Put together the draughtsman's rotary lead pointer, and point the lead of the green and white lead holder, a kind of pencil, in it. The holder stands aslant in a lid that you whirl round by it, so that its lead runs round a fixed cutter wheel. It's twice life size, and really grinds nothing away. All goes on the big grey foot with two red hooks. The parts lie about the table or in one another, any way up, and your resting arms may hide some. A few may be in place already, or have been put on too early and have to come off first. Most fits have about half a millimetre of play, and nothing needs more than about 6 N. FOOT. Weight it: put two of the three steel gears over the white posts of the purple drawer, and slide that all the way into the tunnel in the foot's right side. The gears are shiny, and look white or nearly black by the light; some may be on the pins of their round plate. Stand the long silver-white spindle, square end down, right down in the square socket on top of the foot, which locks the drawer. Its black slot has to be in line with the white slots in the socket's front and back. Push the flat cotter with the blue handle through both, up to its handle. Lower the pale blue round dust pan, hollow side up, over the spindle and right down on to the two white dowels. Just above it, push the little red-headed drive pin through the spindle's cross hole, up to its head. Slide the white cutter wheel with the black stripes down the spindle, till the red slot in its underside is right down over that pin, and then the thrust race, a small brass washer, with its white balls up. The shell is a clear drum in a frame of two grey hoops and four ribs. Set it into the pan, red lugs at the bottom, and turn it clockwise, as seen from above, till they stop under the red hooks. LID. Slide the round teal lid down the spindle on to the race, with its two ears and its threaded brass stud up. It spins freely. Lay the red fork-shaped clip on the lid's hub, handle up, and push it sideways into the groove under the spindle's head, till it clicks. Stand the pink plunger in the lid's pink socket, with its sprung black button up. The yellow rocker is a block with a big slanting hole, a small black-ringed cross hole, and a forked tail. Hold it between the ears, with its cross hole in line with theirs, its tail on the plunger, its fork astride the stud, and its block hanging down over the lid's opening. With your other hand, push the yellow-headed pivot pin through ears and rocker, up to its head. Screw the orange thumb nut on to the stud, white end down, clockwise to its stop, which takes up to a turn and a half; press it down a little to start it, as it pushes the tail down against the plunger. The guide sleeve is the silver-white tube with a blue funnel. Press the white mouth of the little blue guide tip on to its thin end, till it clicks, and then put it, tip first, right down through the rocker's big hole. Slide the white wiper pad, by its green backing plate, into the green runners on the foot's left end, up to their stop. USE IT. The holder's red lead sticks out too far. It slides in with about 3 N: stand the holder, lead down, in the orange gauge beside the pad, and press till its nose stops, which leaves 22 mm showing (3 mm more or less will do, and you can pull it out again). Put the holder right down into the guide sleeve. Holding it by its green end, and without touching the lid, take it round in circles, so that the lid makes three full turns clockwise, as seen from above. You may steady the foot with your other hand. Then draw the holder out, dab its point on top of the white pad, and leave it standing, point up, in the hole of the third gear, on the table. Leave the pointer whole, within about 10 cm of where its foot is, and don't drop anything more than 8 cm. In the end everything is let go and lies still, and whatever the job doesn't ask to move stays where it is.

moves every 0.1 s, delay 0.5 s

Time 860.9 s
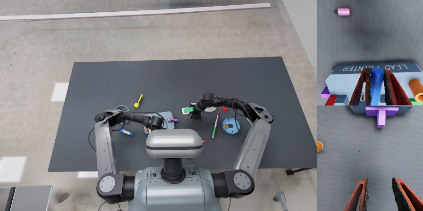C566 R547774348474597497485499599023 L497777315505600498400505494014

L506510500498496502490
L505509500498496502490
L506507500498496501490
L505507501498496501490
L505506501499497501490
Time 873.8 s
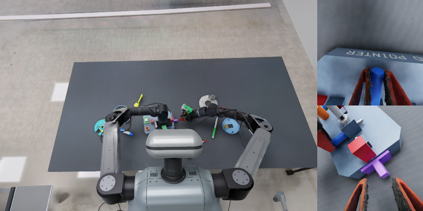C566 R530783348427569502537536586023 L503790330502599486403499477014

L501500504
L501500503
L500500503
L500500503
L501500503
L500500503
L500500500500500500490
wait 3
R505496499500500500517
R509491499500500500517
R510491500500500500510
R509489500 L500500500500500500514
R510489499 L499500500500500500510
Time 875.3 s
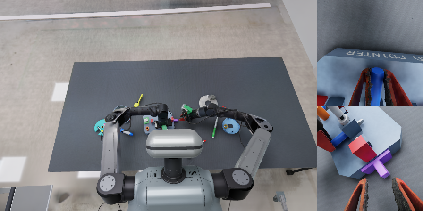C566 R530783348427569502537536586023 L503790330502599485403499478013

R511488498 L499500499500500500506
R510490499 L498501493
R506494500 L499496491
R502497500 L500489491
R500498499 L500486492
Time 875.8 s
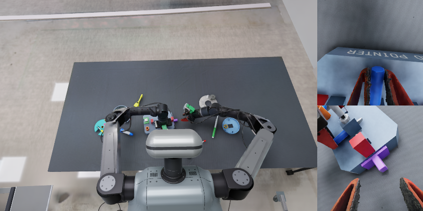C566 R534781347427569502538537585040 L503790332503599487403500477019

R499498499 L499485494
R499498499 L499490494
L494491495
L490490495
L488488496
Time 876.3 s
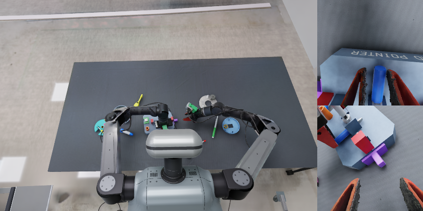C566 R537778347427569503538537585040 L504787330503599486402500478023

L488488497
L488488496
L489488496
L487490497
L485492498
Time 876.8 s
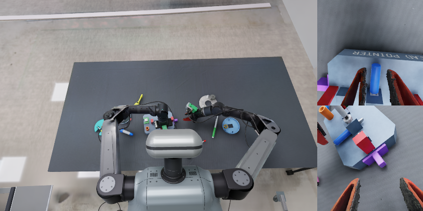C566 R537777347427569503538537585040 L503782328504599486402501479023

L483492499
L483492499
L484492499
L485492498
L485492498
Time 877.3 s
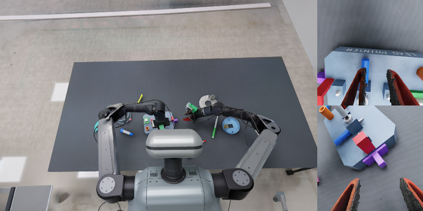C566 R537777347427569503538537585040 L499776327504599486402501479023

L489495498
L489495498
L487494498
L485492499
L484492499
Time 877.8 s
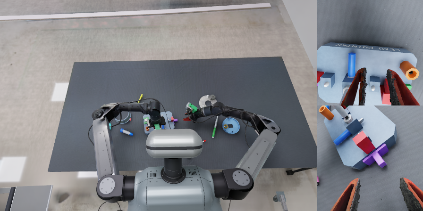C566 R537777347427569503538537585040 L492772327503599486403500478023

L485492498
L485492498
L485492498
L490495498
L490495498
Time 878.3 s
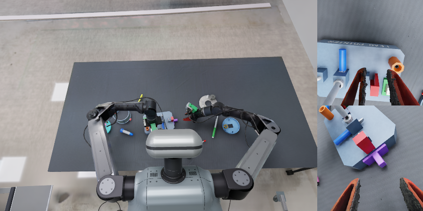C566 R537777347427569503538537585040 L487769327503599486403500478023

L489494497
L486492499
L485492499
L485492498
L485492498
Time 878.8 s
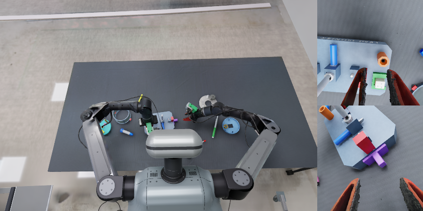C566 R537777347427569503538537585040 L481766327503599486403499478023

L486492498
L490495498
L490495497
L488494497
L486492498
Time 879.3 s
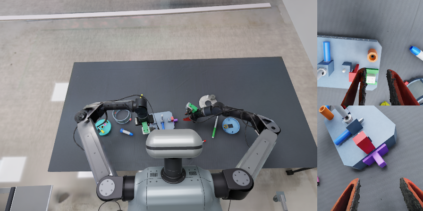C566 R537777347427569503538537585040 L475762327503599486402500478023

L485492498
L485492498
L486493498
L487493498
L489495497
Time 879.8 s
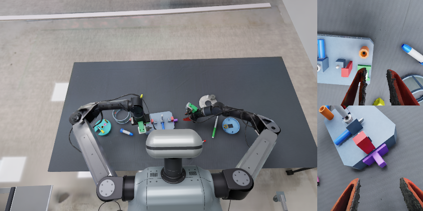C566 R537777347427569503538537585040 L470759326503599486402500478023

L490495497
L490495497
L490495498
L491496498
L492497497
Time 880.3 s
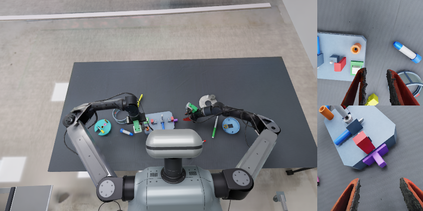C566 R537777347427569503538537585040 L464755326504599487403500478023

L492497497
L493497497
L493497497
L494498497
L494498497
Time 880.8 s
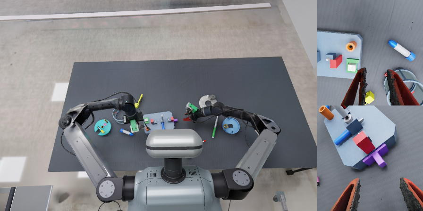C566 R537777347427569503538537585040 L461753326504599487403501477023

L495498497
L495498498
L495498497
L495498497
L495499497
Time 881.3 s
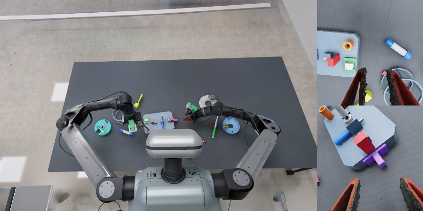C566 R537777347427569503538537585040 L459752326504599487403501477023

L496499497
L496498497
L496498498
L495499498
L495499497
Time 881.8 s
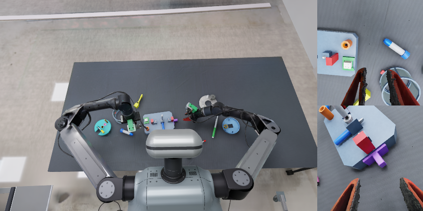C566 R537777347427569503538537585040 L457751326504599487403501477023

L495498497
L495498497
L496499497
L497500497
L498500497
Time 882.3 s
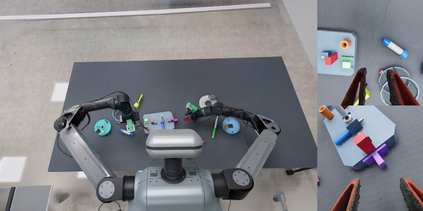C566 R537777347427569503538537585040 L456750326504599487403501478023

L498500497
hold
hold
R505503500501499498500
R520510499505495493500
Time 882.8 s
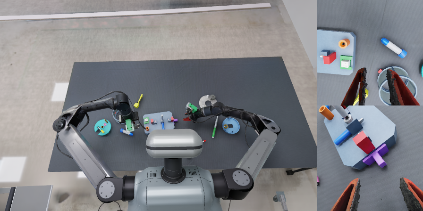C566 R537777347427569503538537585040 L455750326504599487403500477023

R540518497509490486500
R562524496511487480500
R578526495512484476500
R591525493511482473500
R598521490509481472500
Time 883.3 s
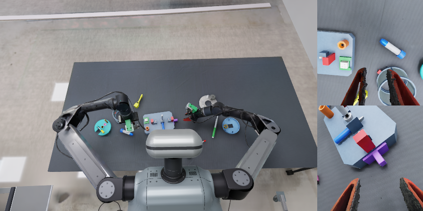C566 R538778347429570502536535586040 L455750325503599486403500478023

R599515487506482472500
R594508485503484474500
R583503484500486477500
R565499486499490482500
R540498491499495490500
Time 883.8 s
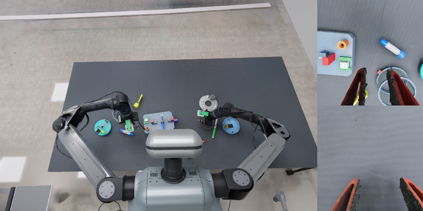C566 R572790344461592501512504599040 L455750325503599486403500478023

R517499495500499496500
R506500498
R502501499
R502501499
R502501499
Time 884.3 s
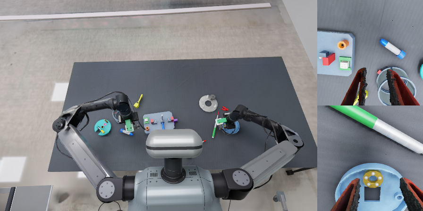C566 R610793339498600499485500599040 L455750325503599486403500478023

hold
hold
hold
hold
R501506501
R501512502
